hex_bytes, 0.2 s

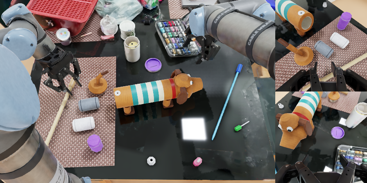R 180 769 570, -41 89 -22, -44 1 90, 88. L -246 786 443, 36 88 -30, -64 1 -77, 43. Camera 854, -2 88 48, 100 2 0

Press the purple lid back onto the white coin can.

9A88DD95A7337489E80007657D47B56D970FAC7886
